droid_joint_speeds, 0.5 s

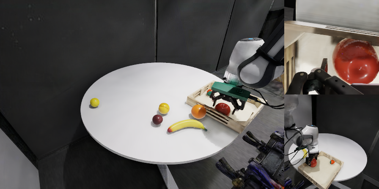R joints -27 20 10 -147 -14 167 76, 425 -107 43, 0 0 -100, 98 19 0, 88. Camera 207 530 533, 68 -46 -57, -58 -81 -4

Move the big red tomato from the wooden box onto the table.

[0.03, 0.03, -0.03, 0.00, -0.01, 0.03, 0.01, 0.00]
